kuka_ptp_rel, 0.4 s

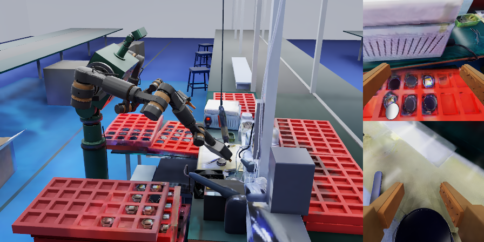R joints 21 72 133 66 -29 -6 -46, 627 -165 25, 50 45 -74, 67 -75 0, 35. L joints -104 -83 127 -151 27 79 -16, 410 366 107, 79 -14 -59, -18 -98 0, 72. Camera 564 -1775 810, -10 93 -34, 99 10 0

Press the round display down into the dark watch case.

R: PTP_REL {A1 0.35, A2 -0.78, A3 -0.43, A4 1.80, A5 -0.20, A6 -0.88, A7 0.03}
R: GRIP(31.3)
